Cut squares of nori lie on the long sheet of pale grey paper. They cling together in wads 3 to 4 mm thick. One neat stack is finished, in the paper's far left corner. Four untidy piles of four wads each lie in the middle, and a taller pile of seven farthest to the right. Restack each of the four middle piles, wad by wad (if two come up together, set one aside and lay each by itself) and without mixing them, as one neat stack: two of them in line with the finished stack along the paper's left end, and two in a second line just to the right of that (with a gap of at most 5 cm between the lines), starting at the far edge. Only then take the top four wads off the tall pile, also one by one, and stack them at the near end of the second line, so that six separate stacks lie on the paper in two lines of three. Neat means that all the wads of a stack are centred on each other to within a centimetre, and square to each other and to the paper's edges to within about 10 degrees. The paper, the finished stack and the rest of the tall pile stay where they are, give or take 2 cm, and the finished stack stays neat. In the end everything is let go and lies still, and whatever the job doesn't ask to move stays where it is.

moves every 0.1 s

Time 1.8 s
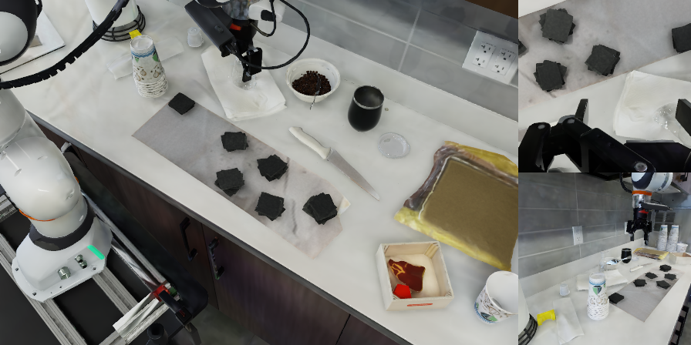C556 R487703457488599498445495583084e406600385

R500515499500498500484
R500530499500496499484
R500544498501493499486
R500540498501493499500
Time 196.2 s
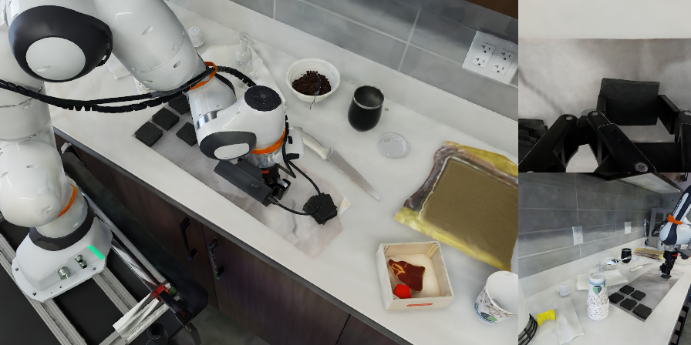C556 R502759410501600501422500562052e429607387

R469482517
R469472516498499501490
R469462516498498501490
R474466511
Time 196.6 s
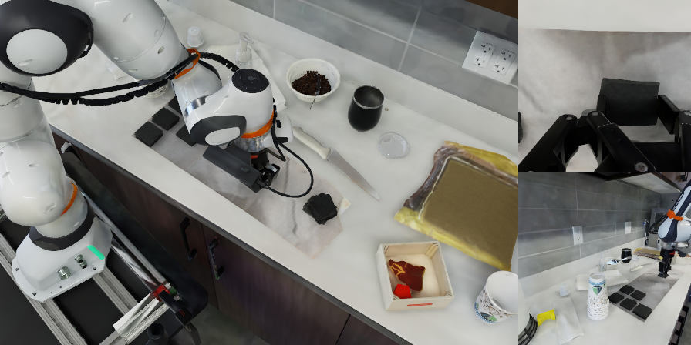C556 R496754416500600501420500560052e423604387

R480473505
R485484497
R488491494
R489495494498502501490
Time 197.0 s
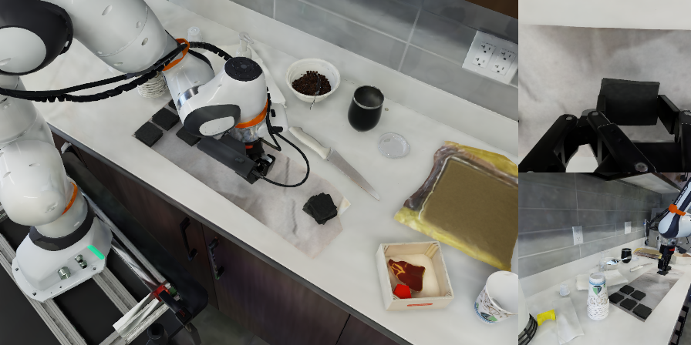C556 R494749418501600501419500559052e417602385

R491496494498502501490
R493495495
R495495497
R498496498
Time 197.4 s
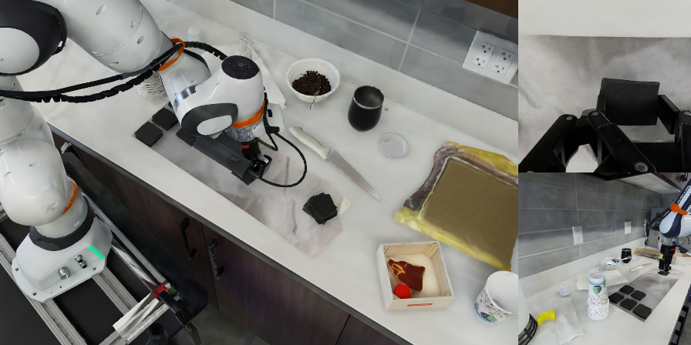C556 R492748417500600500420500560052e416602384

R499498499
hold
hold
R501502499
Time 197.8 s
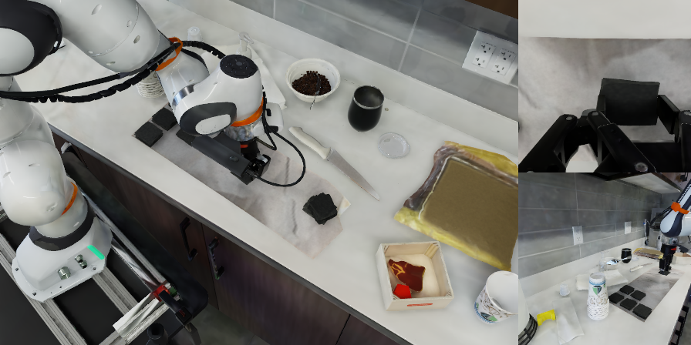C556 R491748417500600500421500561052e415601384

R502502500
R501502500
R501501501
R501501501
R501502500
R502501500
R502501500
R502501500
R502501500
R502501500
R502501500
R502501501
R502500501
R502500501
R502500501
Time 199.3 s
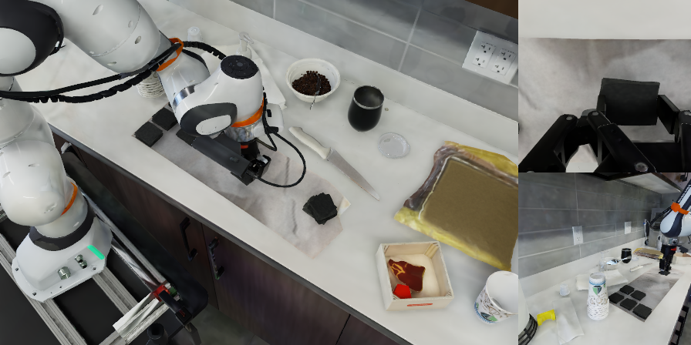C556 R491748417500600500421500561052e415601384

hold
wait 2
R490501510
R481502520500498500490
R471503529
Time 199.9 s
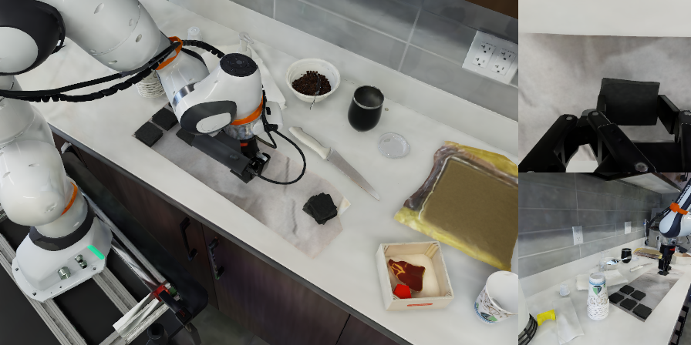C556 R490748419500600500419500559052e415602385

R464504535
R461504536500500500490
R461503535
R462502533500500499490
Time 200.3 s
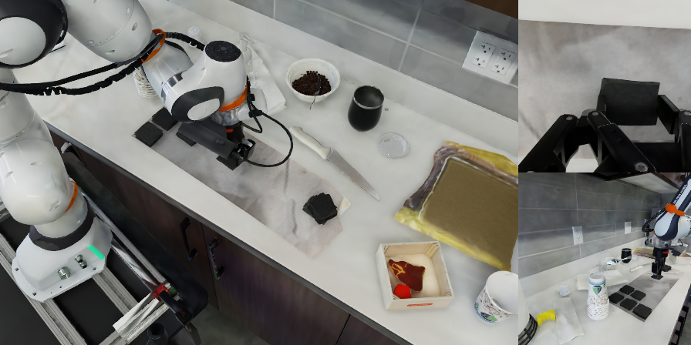C556 R481750430499600499418499557052e414602387

R462501532
R462501531
R461501531501501498490
R462501530
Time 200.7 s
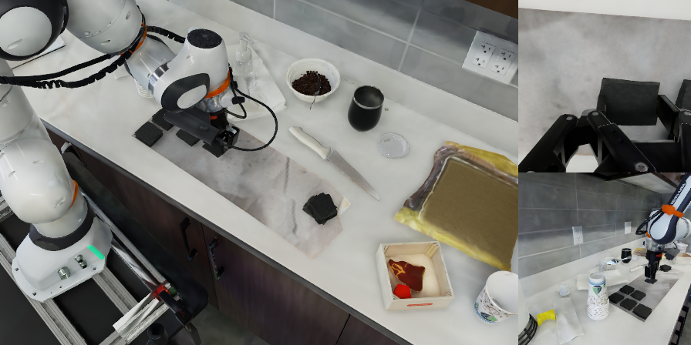C556 R471751441499600499417499555052e412602389

R462502530501501498490
R462505530
R462509530500501499490
R464514529
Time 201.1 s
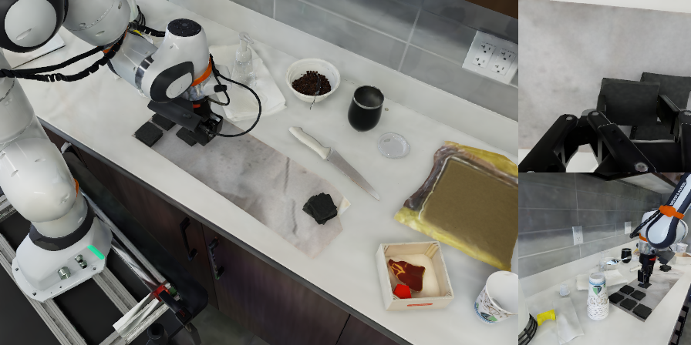C556 R461753450500600499416500554052e411602392

R466518527500500500490
R474520520
R482521514
R491515509
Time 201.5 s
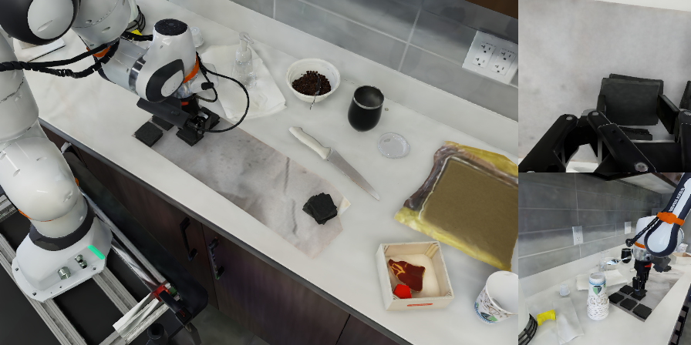C556 R454758456500600499415500553052e414603396

R496509506
R498504504
R498501503
R498500502
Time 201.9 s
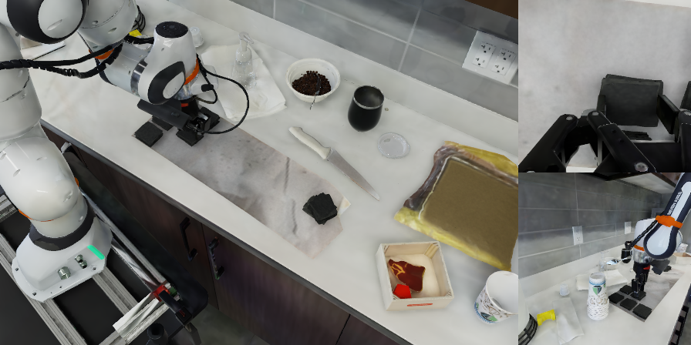C556 R454760457499600499415500553052e416604398

R498499502
hold
hold
hold
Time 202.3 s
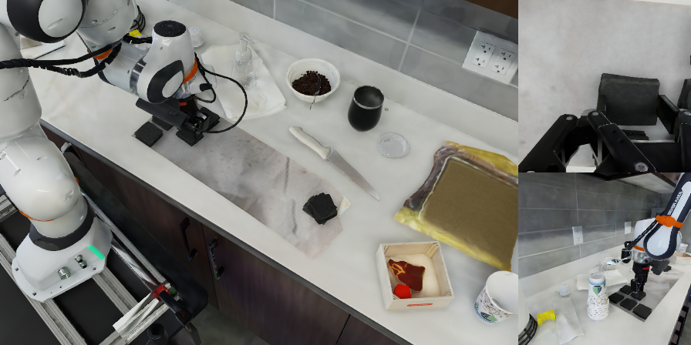C556 R453760457500600500416500554052e415604398

hold
hold
hold
R499500499500500500514
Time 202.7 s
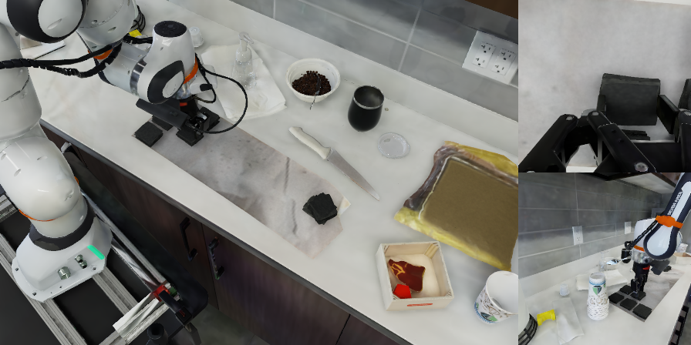C556 R453760457500600499416500555052e415604398

R499501499500500500512
R500496499500500500523
R501492498500500500517
R511486492500501500508
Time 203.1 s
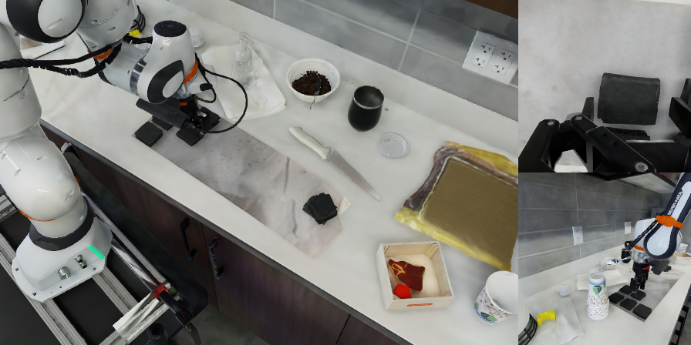C556 R454759457500600500416500555074e415604398

R522480485
R531477477
R537476472
R538478471
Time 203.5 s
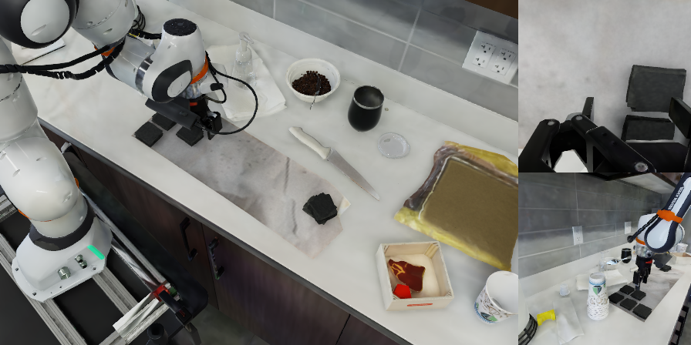C556 R462754453501600500417501556074e413603394

R538483471499500501500
R538487472
R535491474
R536493473500499503500
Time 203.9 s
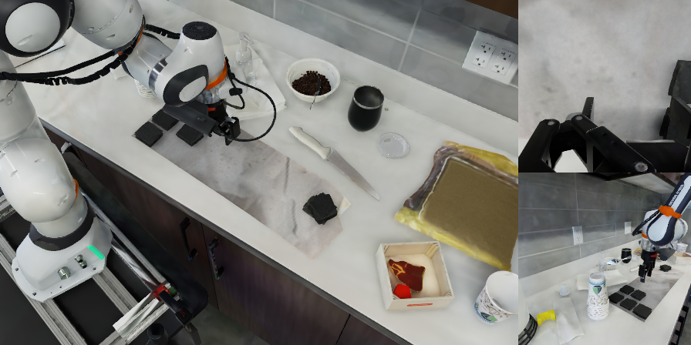C556 R473751446503600500418502557074e413602391

R537494473500499503500
R535495475500500503500
R536497476499500503500
R537498476500500503500
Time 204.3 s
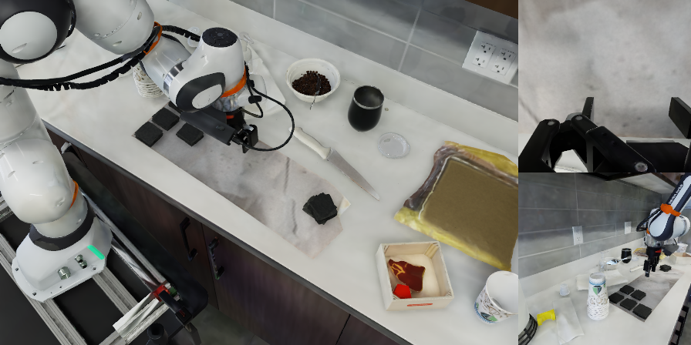C556 R485748437503600500419503559074e416602389

R536499478500499504500
R538500476500499504500
R539500476500499504500
R537500478500499504500
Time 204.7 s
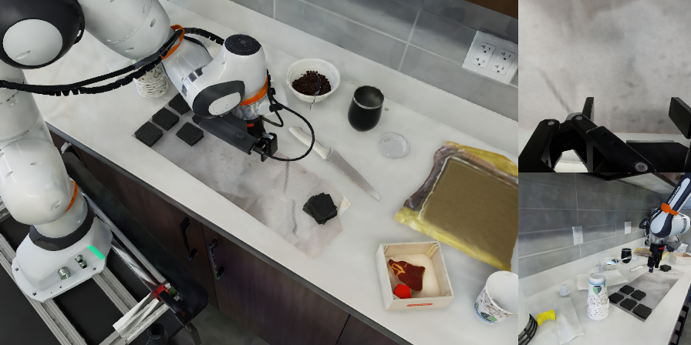C556 R497747430503600499419503559074e420603389

R538500478500499504500
R539500478500499504500
R537500479501499504500
R537500479501499504500
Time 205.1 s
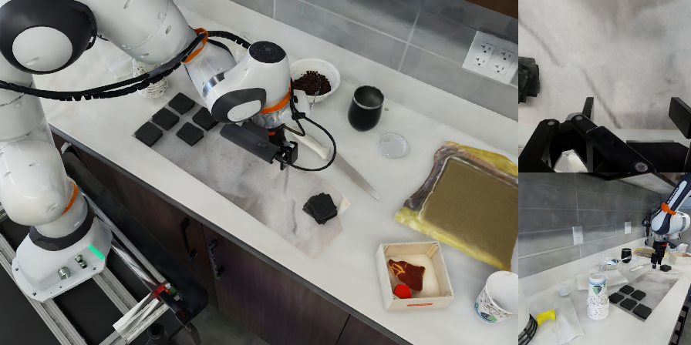C556 R508746422503600499420503560074e425605388

R534501481501499504500
R531501484501499503500
R526501487502499503500
R516502492502499504500
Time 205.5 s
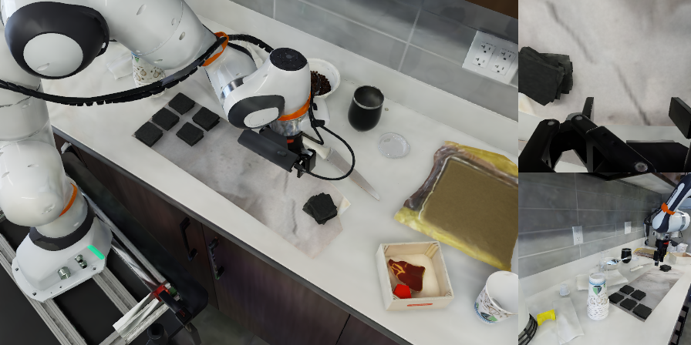C556 R517745417503600498420504560074e429607388

R513502494502499504500
R511501495502499504500
R511501495502499503500
R510501494502499503500
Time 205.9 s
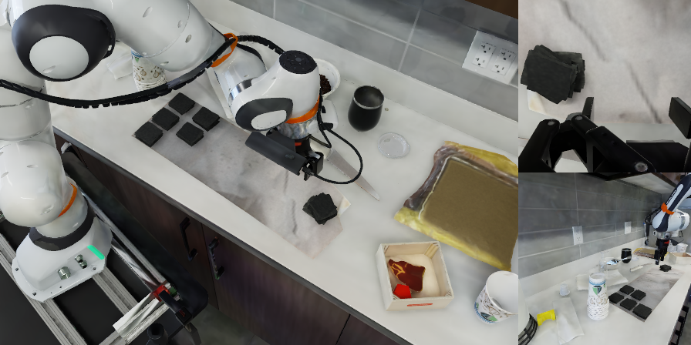C556 R521745415503600498421504561074e431608388

R509501495501499504500
R508501495502499504500
R508501496502498504500
R508501496502498503500
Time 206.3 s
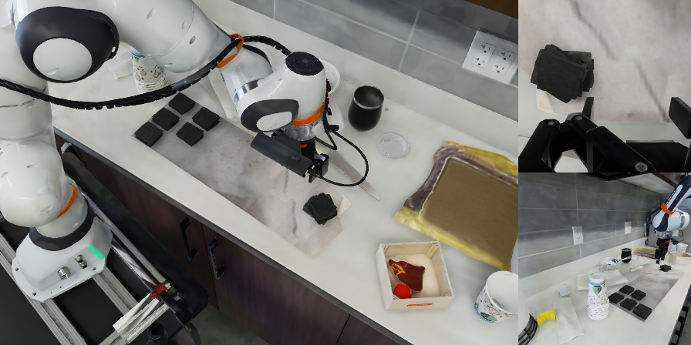C556 R524745414503600498421503561074e432608388

R505502497502498503500
R502502499502499503500
R500502500502499504500
R500502500502499504500
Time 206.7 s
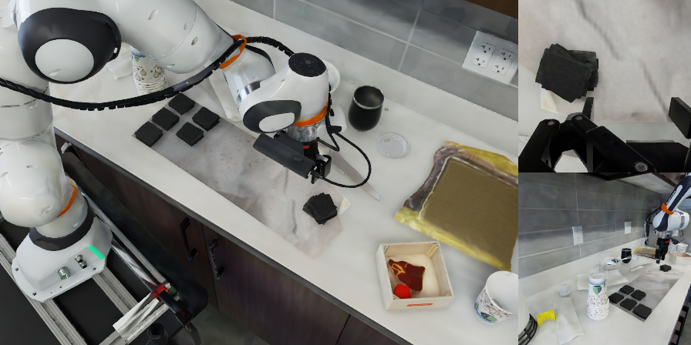C556 R525745413503600498421503561074e433609388

R500502500502499503500
R500502500502499503500
R500502500502499503500
hold
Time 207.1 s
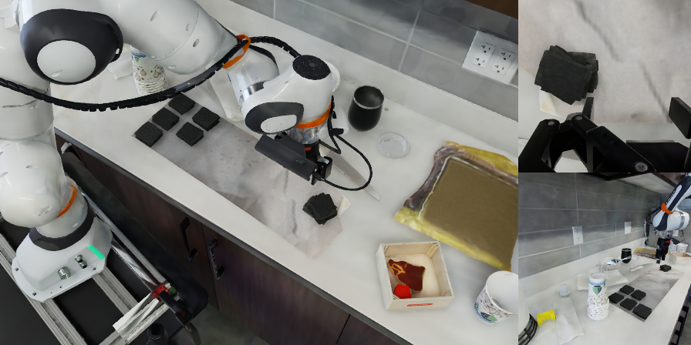C556 R525745412500600499421501561074e434609388

R500501502
R499500503
R499500502
hold
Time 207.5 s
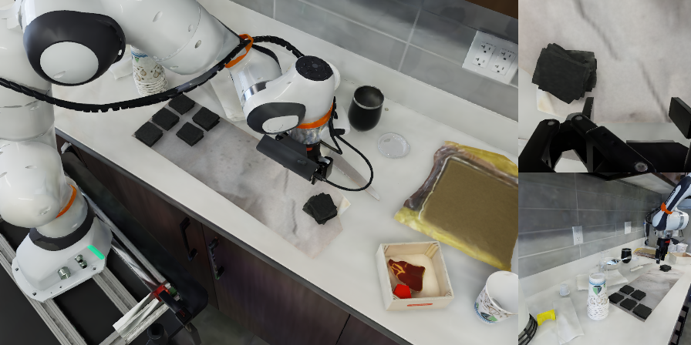C556 R525745413499600500420500560074e434610388

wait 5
R508505491500505499500
R517512482500510499500
R524518474499514499500
R528522472499515499500
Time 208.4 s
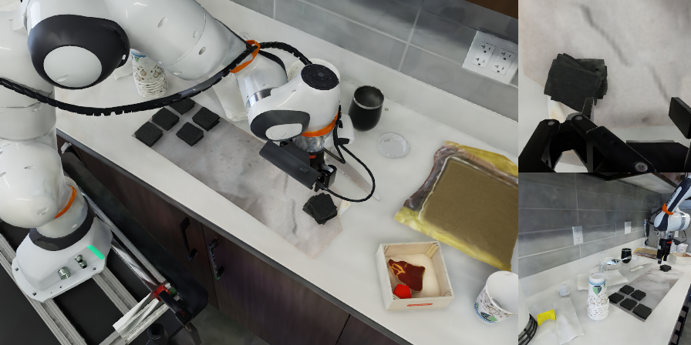C556 R528747408499600500425499566074e437611387

R526521478499513499500
R525518483499512498500
R523515487499511498500
R520511489499510498500
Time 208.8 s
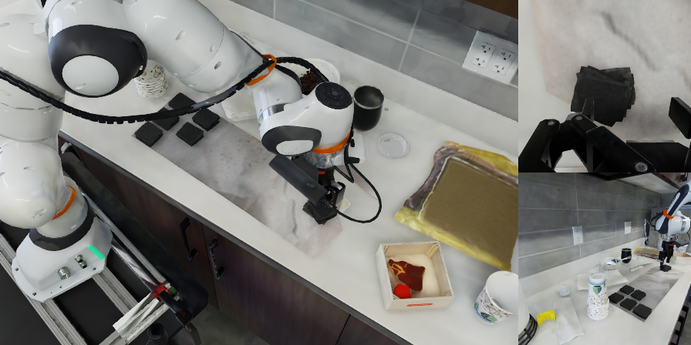C556 R533752402498600500432498573074e442614387

R518509489499509498500
R516508490499508498500
R513506492499507498500
R511507494499508498500
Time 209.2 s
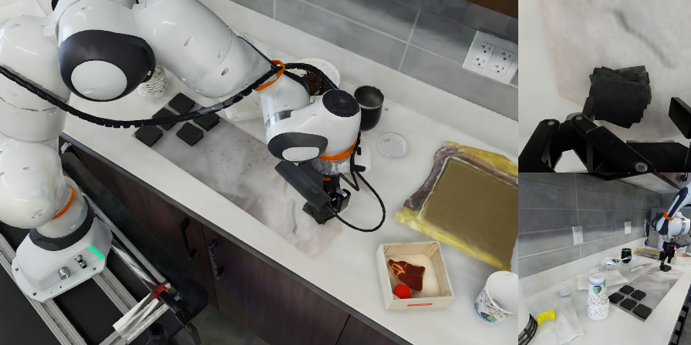C556 R536754400498600500436498577074e445616387

R509508496499509498500
R508510496499510498500
R509511496499510498500
R508508496499508498500
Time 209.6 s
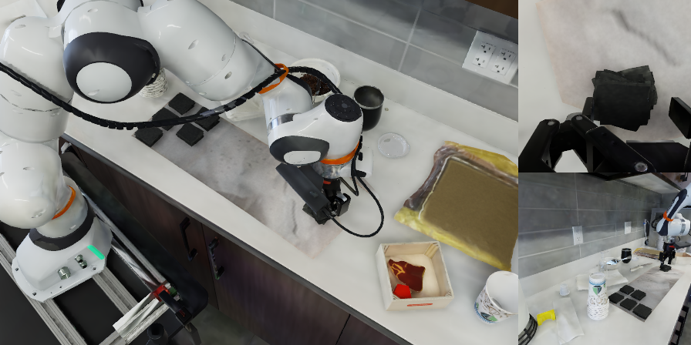C556 R537756399498600501442498581074e446617387

R508506497499506497500
R507504498498504497500
R506502498498504497500
R506502498498503498500
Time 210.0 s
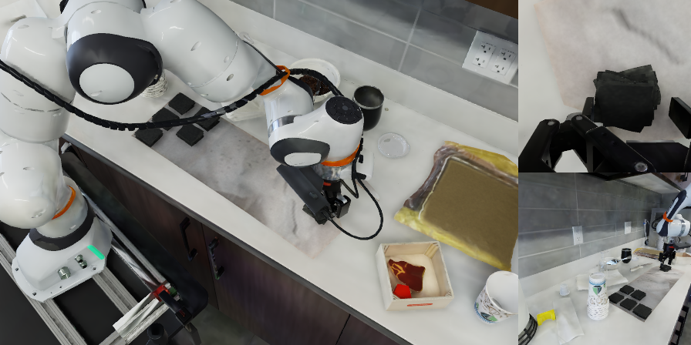C556 R537757399498600501444498583074e447618387

R506502498498503498500
R504502498498502498500
R503502499
hold
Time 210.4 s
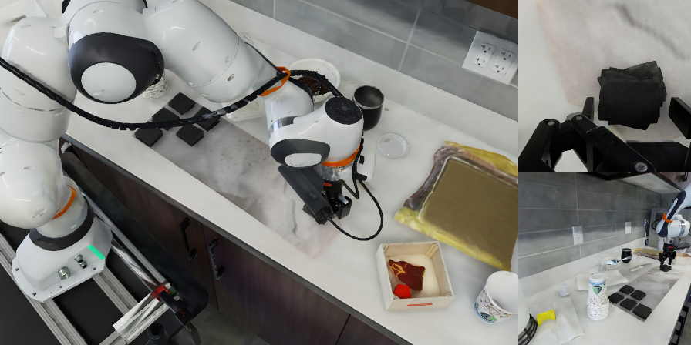C556 R539757398500600500446500584074e447618388

hold
hold
hold
hold
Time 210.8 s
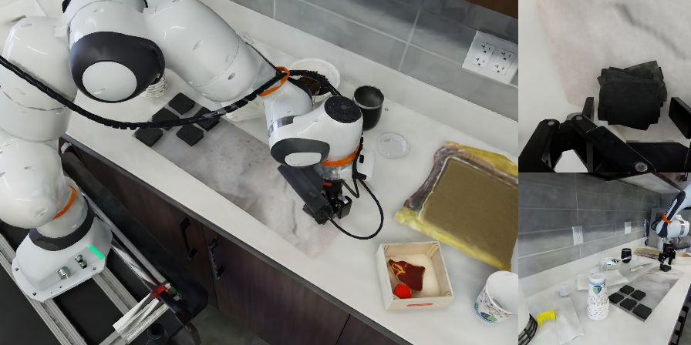C556 R539757398500600499446501584074e447619388

hold
hold
hold
R499499501501500500460
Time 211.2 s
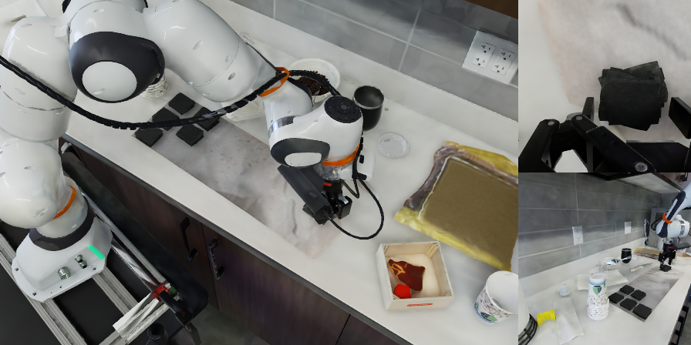C556 R539757398500600499446501584073e447619388

R499499501501500500460
R499499501501500500460
R499499501501500500460
R499495501501500500460
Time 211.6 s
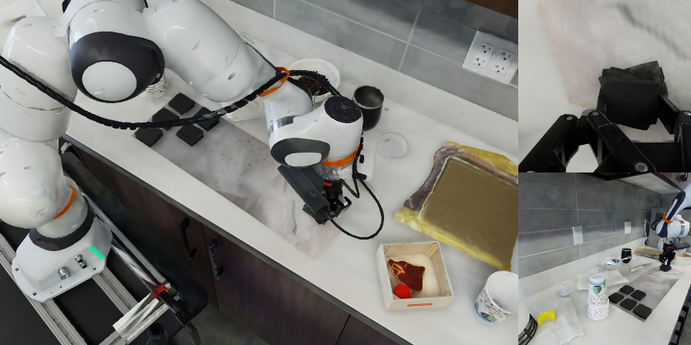C556 R539757398500600499446501584052e447618388

R499491500501500500460
R488485509501493500460
R477480517501487500460
R475482517500487501490
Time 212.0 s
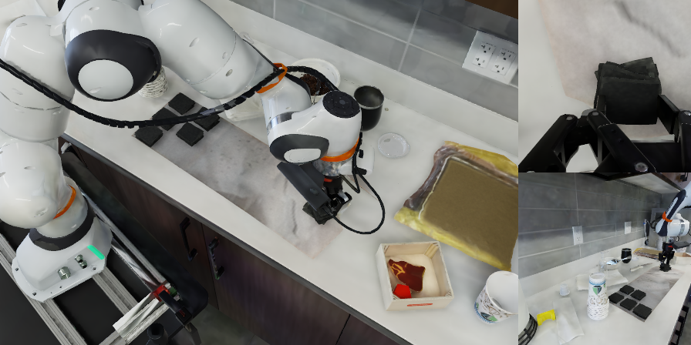C556 R538755401501600499442501581052e446617388

R465482520500485501490
R461482520500485501490
R460483519500485501490
R466486514500488501490
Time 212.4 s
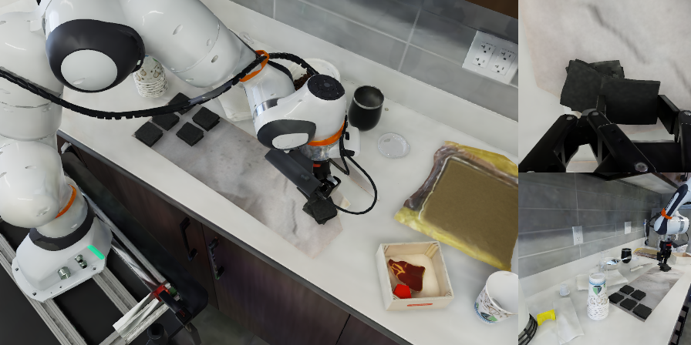C556 R531751407501600499432501574052e440613388

R466476514500484501490
R465466514500481501490
R471470510501484501490
R476477505501489501490
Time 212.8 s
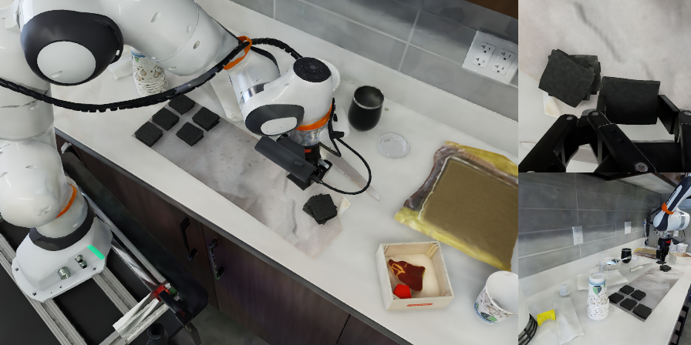C556 R525744412501600500423501564052e433609388

R482487500500493501490
R486495498500496502490
R488498498499497502490
R489498498500497502490
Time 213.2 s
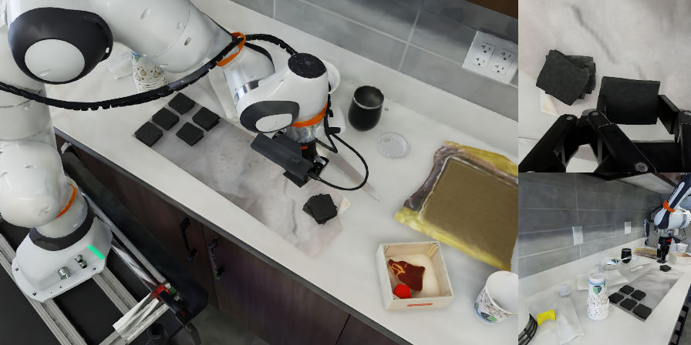C556 R523743412501600500421501562052e431607387

R491497499500497502490
R494497500
R497497500
R499498501
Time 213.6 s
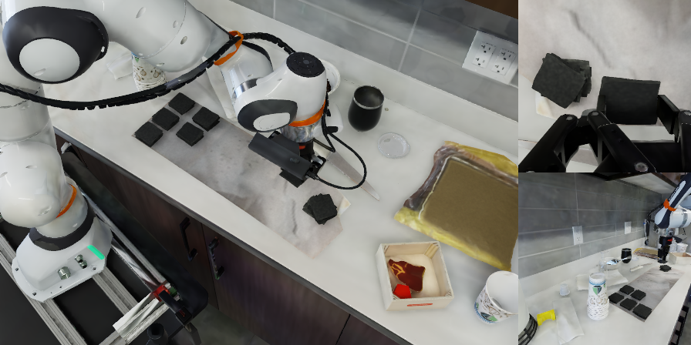C556 R521742411500600500420500560052e429607386

hold
hold
hold
hold
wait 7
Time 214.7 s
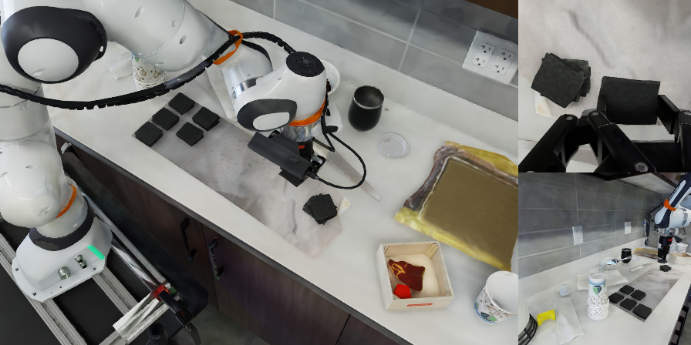C556 R521742412500600500420500560052e429607386

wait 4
R488504505
R475506511
R464508515
R457506518500500498490
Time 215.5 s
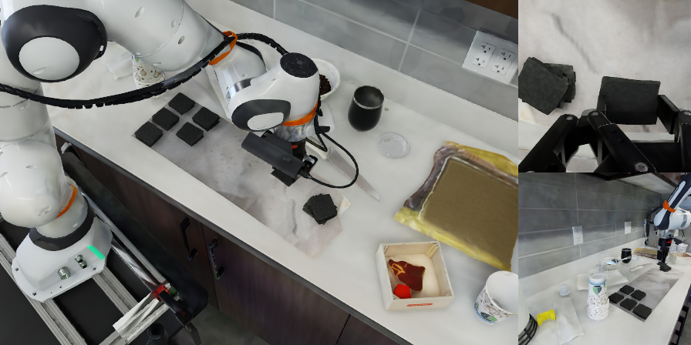C556 R515745414497600500419498559052e428606387

R455504519
R453502519500501497490
R453501517500501497490
R454501516500501496490
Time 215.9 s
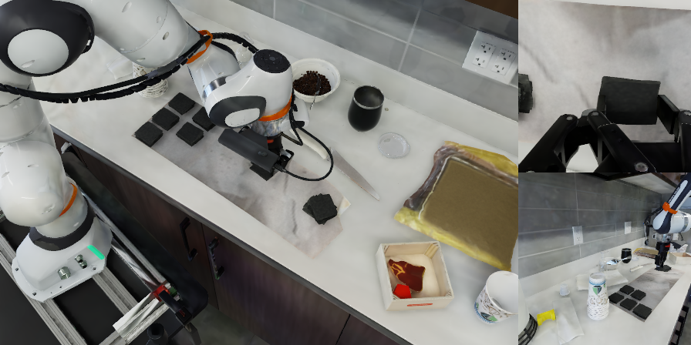C556 R502748420497600500418497558052e423604387

R455501516500501496490
R454501516500501496490
R455501516500501496490
R455501516500500496490
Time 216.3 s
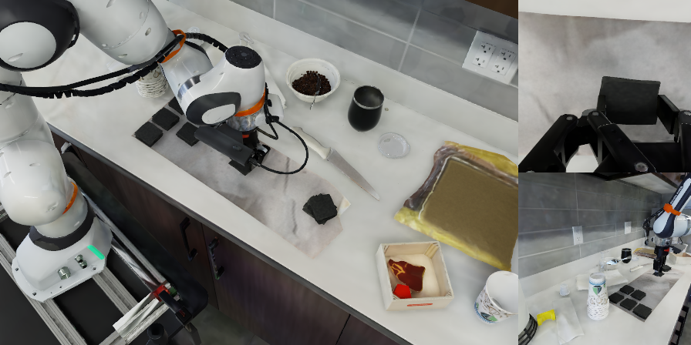C556 R488750426497600500418497557051e418603387

R455501516500500496490
R456502516500500496490
R456502516500501496490
R456502516500501496490
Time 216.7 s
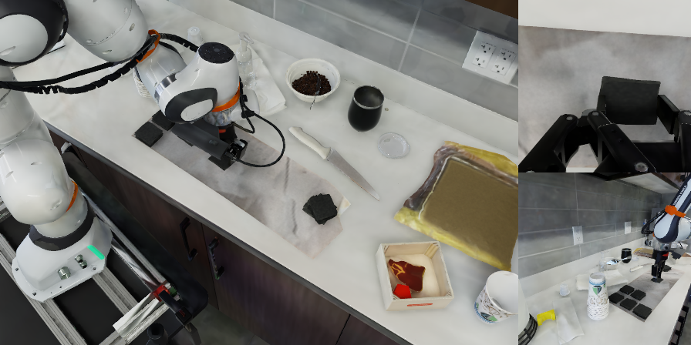C556 R475752431497600499417498556051e413601388

R456502516500501496490
R457502517501500496490
R457503517501500496490
R457503517501501497490
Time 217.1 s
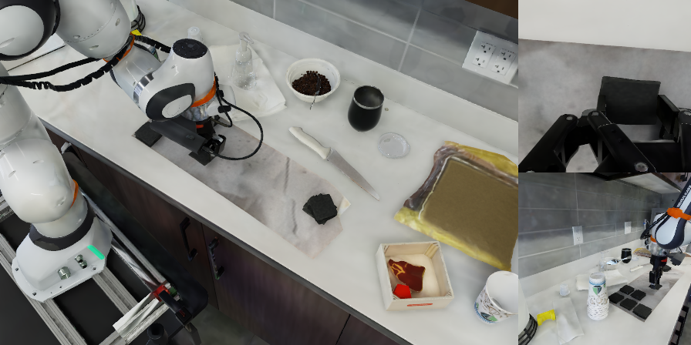C556 R462755436497600499416499554051e409601388

R456506517501501497490
R456507518501501497490
R458510517502501497490
R460512517502501497490
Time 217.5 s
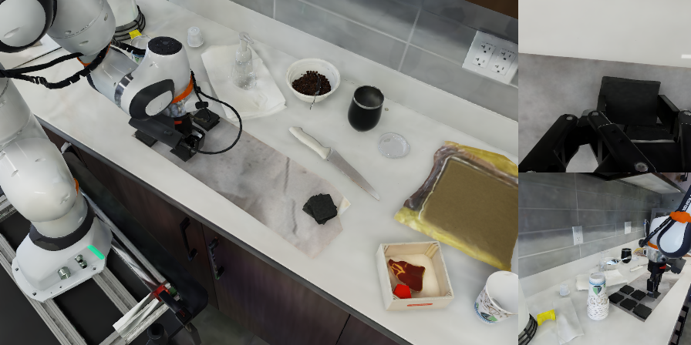C556 R450758441498600498415499553051e408601390

R471515513502502497490
R480518509501502498490
R490514506
R495510504
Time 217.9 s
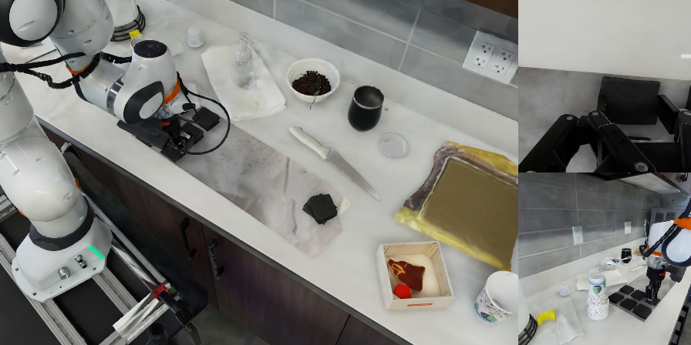C556 R443762443499600498416500554051e409602393

R498505504
R500501505
R501500505
R501500505
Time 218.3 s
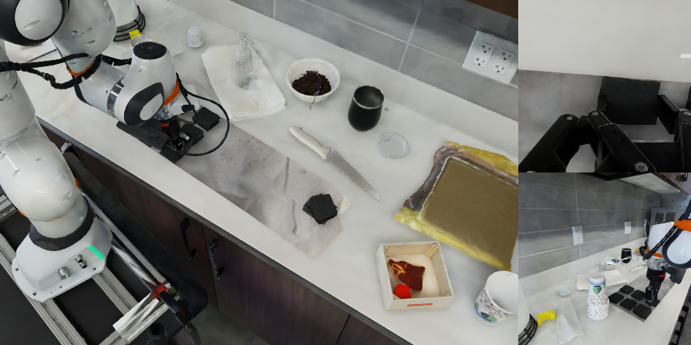C556 R443762443499600499416500554051e410602394

R501500504
R500500502
hold
hold
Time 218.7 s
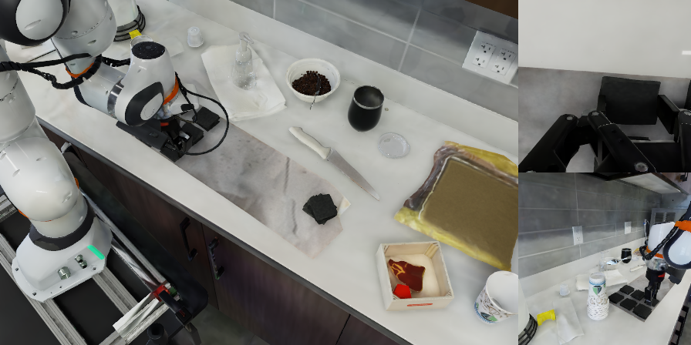C556 R443762444500600499416500555051e410602394

hold
hold
R500501500500500500514
R500502500500500500512
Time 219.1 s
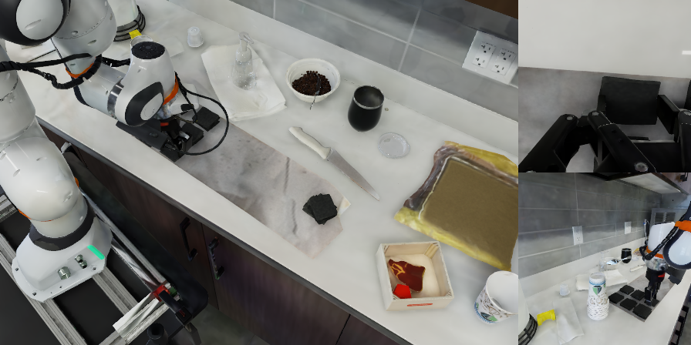C556 R443763444500600499416500555054e410602394

R501497499500500500525
R501492499500500500519
R513486494500503500511
R524480488500506500500
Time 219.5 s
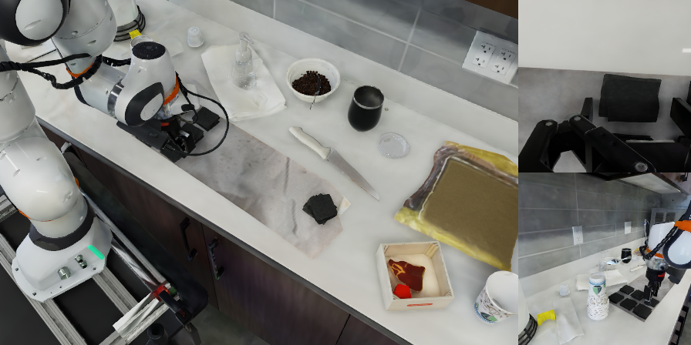C556 R444762444500600500418500557076e410602393

R534475482500507500500
R541472478499507500500
R543472476499506501500
R544478475499506501500
